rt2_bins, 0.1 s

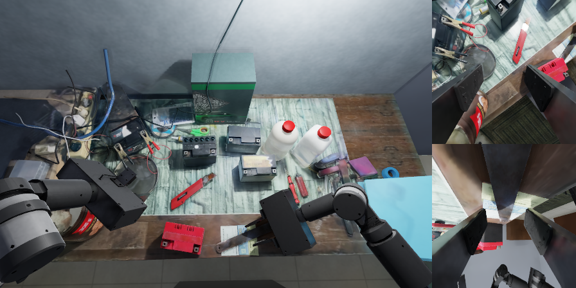R 430 -51 35, -25 68 -69, -94 -35 0, 49. L 529 268 212, 24 -19 -95, -64 -77 -1, 55. Camera 403 74 773, 41 -1 -91, -1 -100 1

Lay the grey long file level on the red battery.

0 128 128 125 128 128 128 115 128 128 128 128 128 128 92
